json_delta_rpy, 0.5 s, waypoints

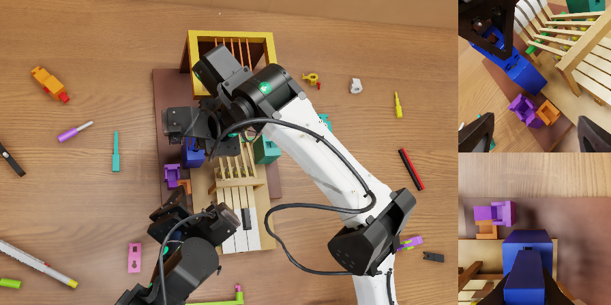R 369 78 135, -2 25 -97, 100 5 -1, 18. L 251 100 139, 80 -29 -53, -56 -70 -45, 66. Camera 140 206 860, 27 -23 -93, -6 -97 23

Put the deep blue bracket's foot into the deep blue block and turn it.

{"right": {"position": {"x": -0.3, "y": -0.7, "z": -1.1}, "rotation": {"roll": 1.0, "pitch": 0.6, "yaw": 0.1}, "grip": 0.00}}
